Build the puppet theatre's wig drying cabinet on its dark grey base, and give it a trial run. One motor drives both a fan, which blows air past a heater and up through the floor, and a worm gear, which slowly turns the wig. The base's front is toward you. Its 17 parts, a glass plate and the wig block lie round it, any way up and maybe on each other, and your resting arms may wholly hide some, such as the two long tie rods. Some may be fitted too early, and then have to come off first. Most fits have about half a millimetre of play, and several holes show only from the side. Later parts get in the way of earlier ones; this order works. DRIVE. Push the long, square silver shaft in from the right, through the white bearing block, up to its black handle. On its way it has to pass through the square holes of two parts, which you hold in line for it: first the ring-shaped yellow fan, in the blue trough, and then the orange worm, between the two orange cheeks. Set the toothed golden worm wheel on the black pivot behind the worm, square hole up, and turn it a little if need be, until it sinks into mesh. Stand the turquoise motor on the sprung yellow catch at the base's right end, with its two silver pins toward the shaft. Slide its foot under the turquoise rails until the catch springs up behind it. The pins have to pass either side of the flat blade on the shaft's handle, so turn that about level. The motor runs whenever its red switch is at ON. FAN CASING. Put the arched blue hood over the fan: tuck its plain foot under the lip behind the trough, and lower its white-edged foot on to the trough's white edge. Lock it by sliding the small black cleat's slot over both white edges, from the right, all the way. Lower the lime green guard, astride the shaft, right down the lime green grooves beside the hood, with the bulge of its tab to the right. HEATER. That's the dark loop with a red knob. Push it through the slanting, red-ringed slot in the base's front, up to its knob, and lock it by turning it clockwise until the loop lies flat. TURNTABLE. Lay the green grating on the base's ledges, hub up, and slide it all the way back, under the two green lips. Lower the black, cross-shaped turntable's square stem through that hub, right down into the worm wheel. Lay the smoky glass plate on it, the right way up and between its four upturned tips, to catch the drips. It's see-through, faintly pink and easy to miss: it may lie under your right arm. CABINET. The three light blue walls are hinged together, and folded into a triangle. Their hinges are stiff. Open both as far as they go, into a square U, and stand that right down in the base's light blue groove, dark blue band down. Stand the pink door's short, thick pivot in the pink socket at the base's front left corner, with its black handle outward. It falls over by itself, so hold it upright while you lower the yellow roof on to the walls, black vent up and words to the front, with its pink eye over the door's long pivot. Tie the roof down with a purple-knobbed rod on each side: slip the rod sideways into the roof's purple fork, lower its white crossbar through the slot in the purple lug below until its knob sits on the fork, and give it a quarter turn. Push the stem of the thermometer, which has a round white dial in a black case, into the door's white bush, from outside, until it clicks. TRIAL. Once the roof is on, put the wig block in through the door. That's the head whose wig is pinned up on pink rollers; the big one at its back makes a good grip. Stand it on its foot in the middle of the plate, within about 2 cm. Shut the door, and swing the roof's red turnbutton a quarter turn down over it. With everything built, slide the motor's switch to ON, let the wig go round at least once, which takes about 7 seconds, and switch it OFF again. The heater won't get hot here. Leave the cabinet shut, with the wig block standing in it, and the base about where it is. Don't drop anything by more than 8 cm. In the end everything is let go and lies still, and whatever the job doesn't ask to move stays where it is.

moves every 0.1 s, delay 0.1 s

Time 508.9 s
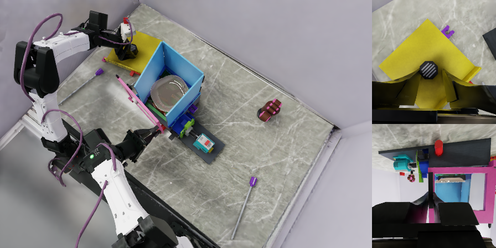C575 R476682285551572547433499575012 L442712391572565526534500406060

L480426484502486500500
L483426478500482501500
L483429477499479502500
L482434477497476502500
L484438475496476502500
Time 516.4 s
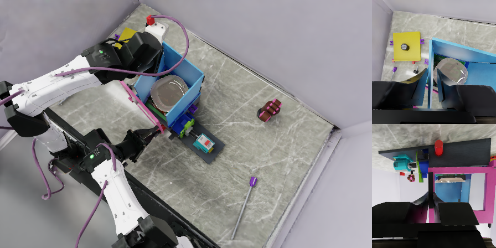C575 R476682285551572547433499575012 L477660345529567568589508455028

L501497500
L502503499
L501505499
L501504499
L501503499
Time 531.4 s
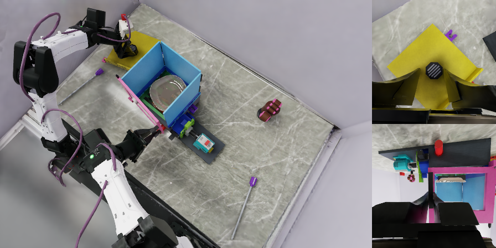C575 R476682285551572547433499575012 L442711394573562528534502406067

L500509496498498502500
L500509496498498503500
L500509496498498503500
L500509496498498502500
L499507496
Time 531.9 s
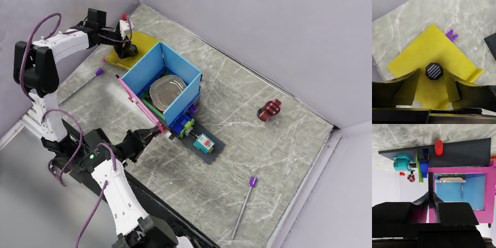C575 R476682285551572547433499575012 L442711394572563529535502406067

L498505498
hold
L499499502
L499498501
L500499501
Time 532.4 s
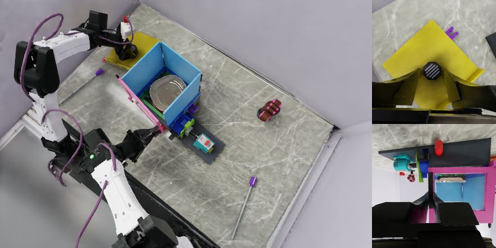C575 R476682285551572547433499575012 L442714393571565528537501407067

hold
L500499501500501500462
L500499501500501500462
L500499501500501500472
L500498501500501500486
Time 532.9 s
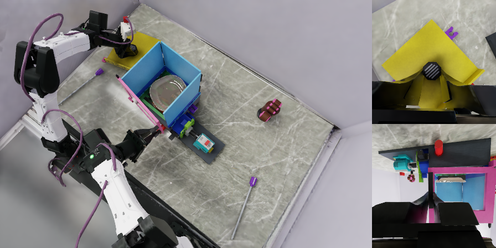C575 R476682285551572547433499575012 L442714393571565528537501407044

L500498500500501500486
L500498500500501500486
hold
hold
hold
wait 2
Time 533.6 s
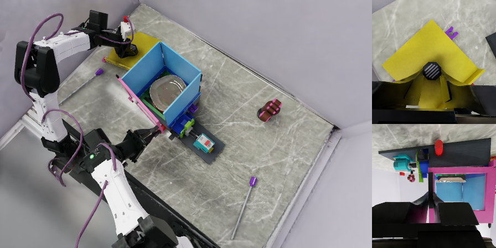C575 R476682285551572547433499575012 L442714393571565528536501407044

hold
L501486499
R500500501 L500472498
R500499501 L498459494500499499490
L495447492
L495440490504498498490
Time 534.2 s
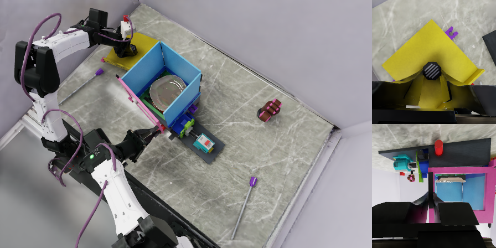C575 R476682285551572547433499575012 L442712391570567525536497407044

L494430490506497498490
L493426491507497498490
L492431490506496498490
L490434489505495498490
L488436488504494499490
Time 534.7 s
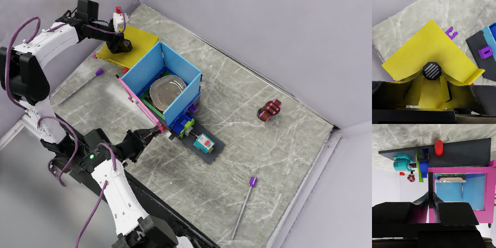C575 R476682285551572547433499575012 L440695386570567526536498407044

L487437488503494499490
L485435488504494499490
L484435487504493499490
L484438485503493499490
L484439484503493499490
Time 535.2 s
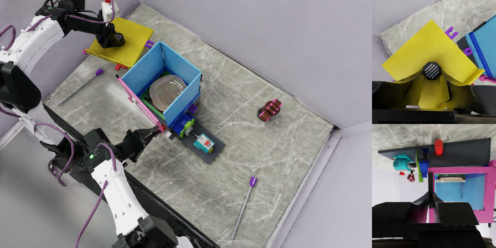C575 R476682285551572547433499574012 L437678381570566528538498408044

L483440483503493499490
L482442483503493499490
L481442481503493499490
L481441480503493500490
L482443480503493500490
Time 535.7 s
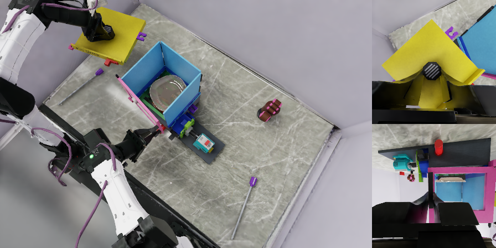C575 R476682285551572547433499574012 L433663377569566530541499409044

L482444479503493500490
L481445477502493499490
L481448477502493500490
L483448477502494500490
L486450476501495500490
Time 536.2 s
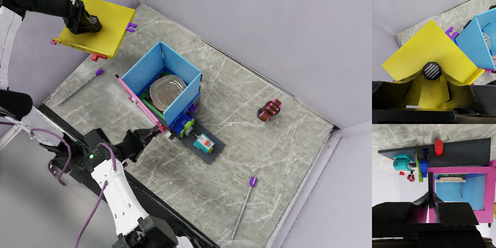C575 R476682285551572547433499574012 L428643371567565534545500411044

L498459473500498500490
L508473472498500500490
L521492470495502501490
L531501470495504501490
L530501475497504500490
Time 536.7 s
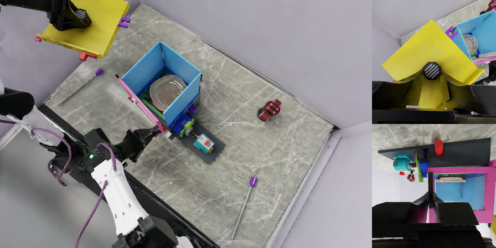C575 R476682285551572547433499574012 L429629361569564534543502410044

L529499477499503500490
L528493477502502499490
L526489479505502498490
L530487477506503497490
L531486480507503497490
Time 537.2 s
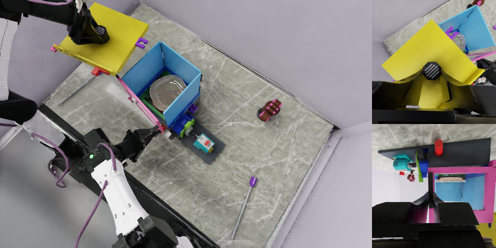C575 R476682285551572547433499574012 L442633350570568521532496405044

L529486485507502497490
L533488485506502497490
L534490486505502496490
L531490489505501496490
L534492489505502496490
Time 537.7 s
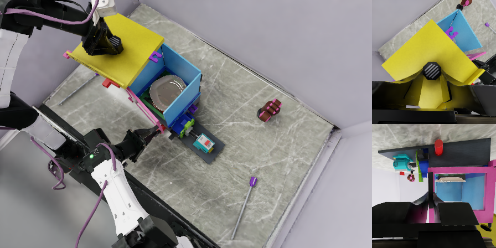C575 R476682285551572547433499574012 L454632340572568515523498403044

L537494489505502496490
L535495492504501497490
L539496492504502496490
L541497494504502496490
L538493496505501496490
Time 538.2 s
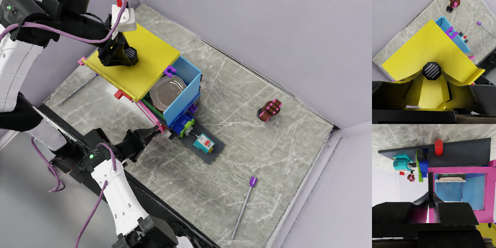C575 R476682285551572547433499574012 L466634331572569508513498401044

L539490494505501494490
L537489495505501494490
L534492495504500494490
L526490500505499494490
L520495504504497495490
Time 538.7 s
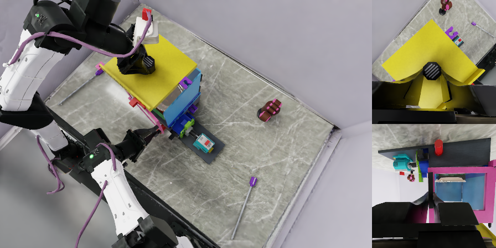C575 R476682285551572547433499574012 L478636325573569502505498400044

L516497507505496494490
L516499508505496494490
L515501506504497494490
L511494505505497493490
L510488506506497492490
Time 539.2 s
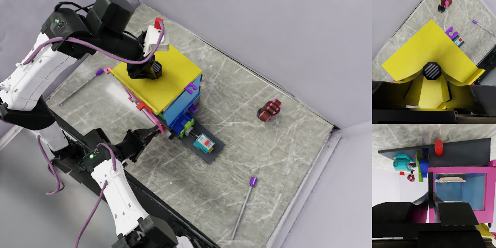C575 R476682285551572547433499574012 L482642325571571501505496400044

L508486505506497492490
L506487503506497492490
L506490502505496493490
L504489502505496493490
L504488502504496494490
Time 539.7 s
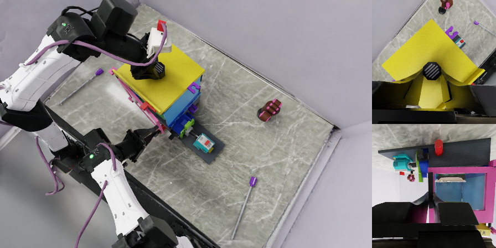C575 R476682285551572547433499574012 L484644326572569502505498400044

L503487502504497494490
L502486502504497495490
L502486502504497495490
L502485502504497495490
L502486502504497495490
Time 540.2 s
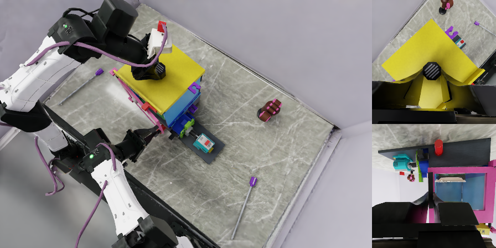C575 R476682285551572547433499574012 L484644326573569503505498400044

L502486502503498495490
L502489502503498496490
L502495502502499497490
L502500502
L502503501
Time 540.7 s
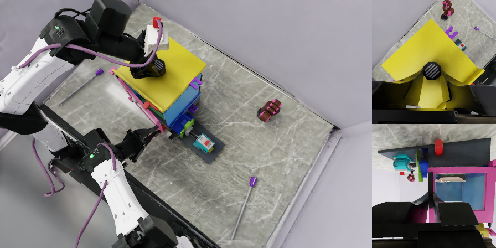C575 R476682285551572547433499574012 L484640326576565507508502400044

L501502500
L501502500
L501502500
L501502500
hold
L501502500
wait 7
L500504500500500502490
L501506500
L501508500501500504490
L501510500501500505490
L500512500501500505490
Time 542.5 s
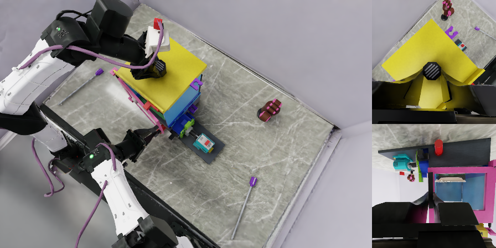C575 R476682285551572547433499574012 L485641326576565507508502400044

L499511501501500504490
L497509501501500503490
L496510501
L497509500
L498506501
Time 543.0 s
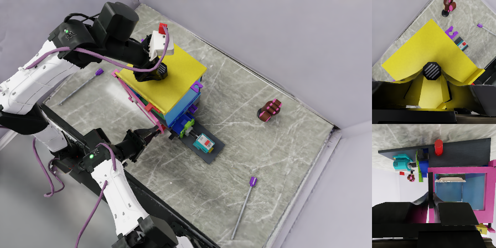C575 R476682285551572547433499574012 L485645326573568507508502400044

L498503500
L499501500
hold
hold
hold
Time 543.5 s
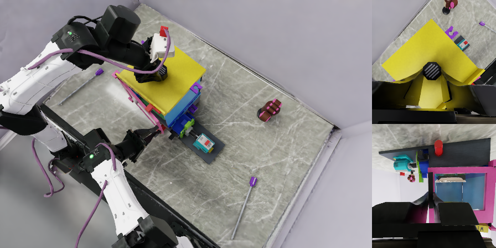C575 R476682285551572547434499575012 L485647326572569508508502400044

hold
hold
hold
hold
hold
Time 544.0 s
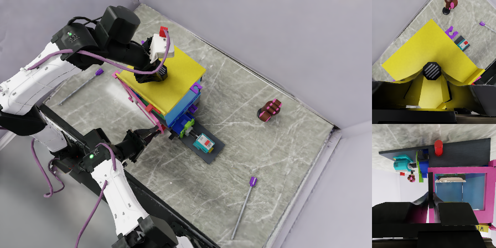C575 R476682285551572547434499575012 L485647326573568508508503400044

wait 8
R500499500 L499498500
L498498500
R500498500 L498498500
R500498500 L497497501
R500498500 L497499501500500498490
R500498500 L498500501499500497490
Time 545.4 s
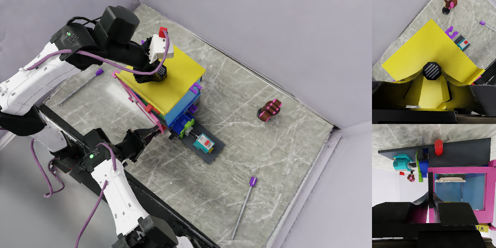C575 R476682286551572547433499574012 L485647326573568508507504400044

L498501500498500497490
L500501500498500496490
L500503500497499497490
L500505500496499498490
L500507501496499499490
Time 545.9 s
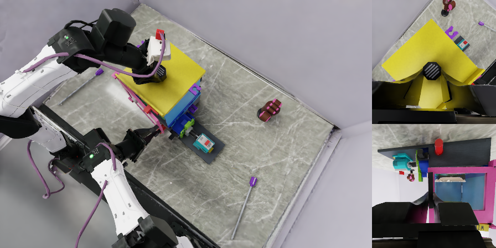C575 R476681286552572547433500574012 L484647325575566508506505400044

L500509500495499499490
L500508500496499499490
L500508501496498500490
L501508501495498501490
L501509501495498501490
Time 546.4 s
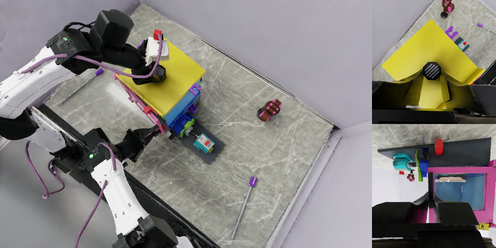C575 R476681286552572547433500574012 L484647325577564507505505400044

L501508501495498501490
L501508501496498501490
L501508501496499502490
L501507500496499502490
L501507500497499502490
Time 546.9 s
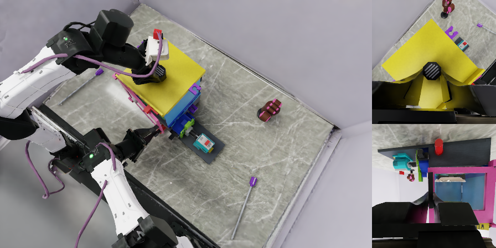C575 R476681286552572547433500574012 L484647325577564507506504400044

L501506500497499502490
L501506499
L501505499
L500504499
L499503500
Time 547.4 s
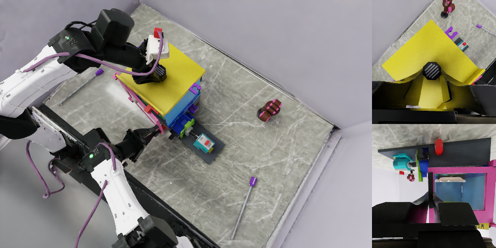C575 R476681286552572547433500574012 L484648326577564506507502400044

L498503500
L498502500
L498502500
R496500497500503500490 L498503500
R493500495500505500490 L498504500
R493501495500505500490 L498504500
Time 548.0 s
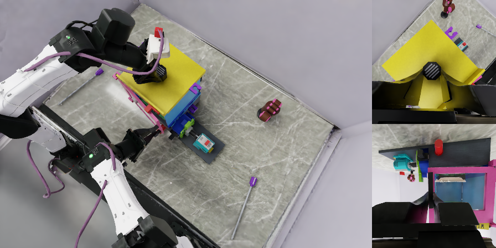C575 R475681285552572546434500575012 L485648326577564506507501400044

R493501494500506500490 L498504500
R493502494500506499490 L498505500
R492502494500506500490 L498505499
R492502494500506500490 L498505499
R493502494500506500490 L498505500
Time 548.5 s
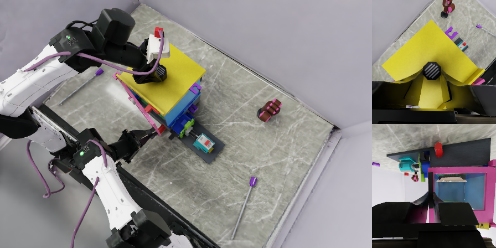C575 R472681283555572542439500580012 L485648326577564506507501400044

R492502494500506500490 L498505499
R495502495500504500490 L498505499
R497502497 L498505499
R499502498 L498505499
R499502498 L498505499
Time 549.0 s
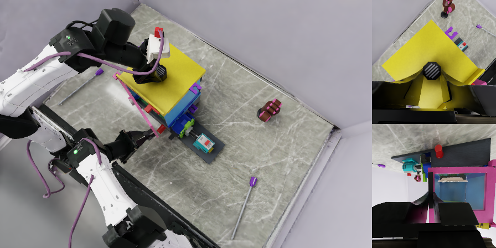C575 R470681282557572539443500582012 L485648326577564506507501400044

R499502498 L498505499
R499502498 L498505499
R499502498 L498505499
R499501498 L498505499
R500501499 L498505499
L498505499
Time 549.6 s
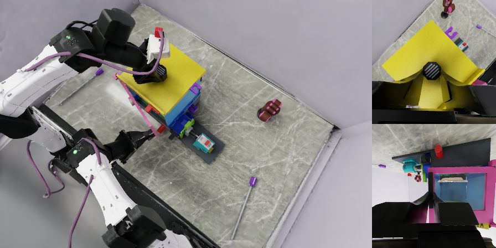C575 R470681282557572539444499583012 L485648326577564506507501400044

L498505499
L498505499
R500501499499500500538 L499502499500500500525
R499501498498499500538 L500500500500500500525
R499501499497498500534 L500499500500500500522
R497502501498497501500 L501496499
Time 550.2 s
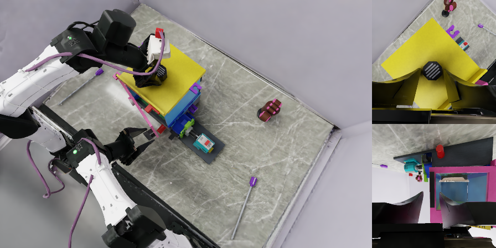C575 R471681281558572538445500584048 L485649326576565507508501400067

R496502502498497501500 L501496499
R496502502499497501500 L501496499
R491495499498497501500 L496489498
R486489495499497502500 L491482498
R484476494502497503500 L487476497
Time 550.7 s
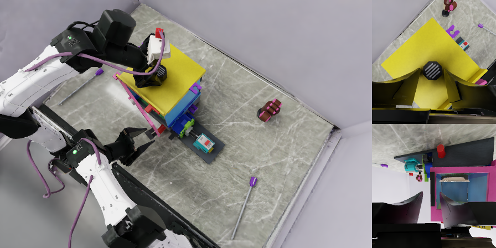C575 R470680281558572538445500583049 L484649326575566507508501400067

R486470492505498504500 L485469498501501497500
R493464494509500506500 L486466498502502496500
R499456497514501507500 L484465499502501496500
R503458499514501507500 L487470500502502495500
R504448500518500508500 L479474506503499497500
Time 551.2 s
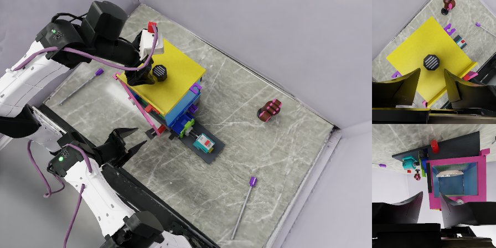C575 R465672280553572544443492582049 L479642325574567507509500400068

R503443502520500509500 L470478512503497500500
R501451503518500508500 L470478512504496500500
R504455502518502508500 L466477516506494500500
R508460501517504508500 L463484518506493502500
R510461500518506509500 L456485523507490503500
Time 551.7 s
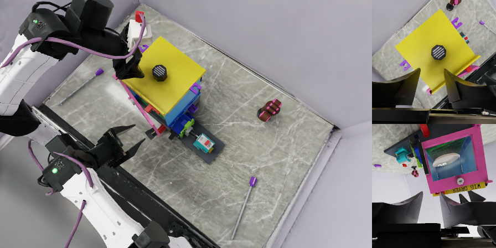C575 R466658279549568554445475580049 L471641329570571510516499401068

R508466501516505509500 L463482519508492501500
R514470500515508510500 L462479519509492501500
R520475499514511510500 L461479518509492502500
R525479498514514511500 L456481523509490503500
R522481498512511509500 L463480519509492502500
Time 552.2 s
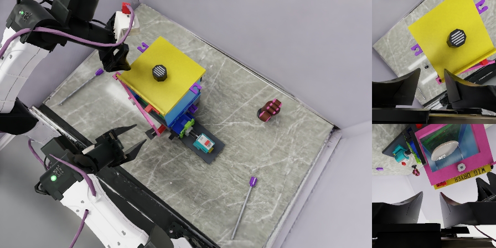C575 R469651278548565559453462580049 L458642337562576519528502404068

R527484497511513509500 L463482518509492502500
R530487495510514508500 L462483518509492503500
R534491493509516509500 L456484523509490504500
R528494494507513506500 L463483519509492503500
R528495493507513506500 L466490517507493504500
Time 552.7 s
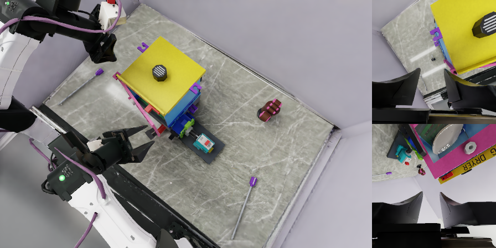C575 R477648277550565557470451582049 L444643346551581528541506409068

R528496493507514507500 L468498516505494506500
R532497492507516508500 L464505519503493508500
R527496493506513507500 L470505517502494507500
R528497492506513508500 L474516515499495508500
R527499491506513509500 L478527514495496509500
